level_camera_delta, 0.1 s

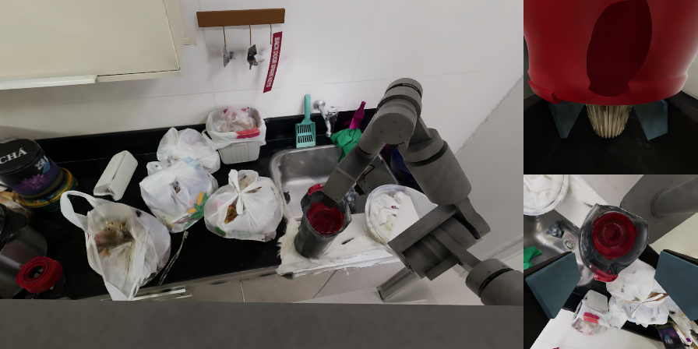R 190 491 357, -10 99 8, -66 0 -75, 74. L -600 756 224, -23 4 97, 97 0 23, 49. Base. Camera 1014, 1 77 64, 100 -1 0

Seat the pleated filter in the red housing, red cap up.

R500500500500500500499 L503489487500500500493 B500500499
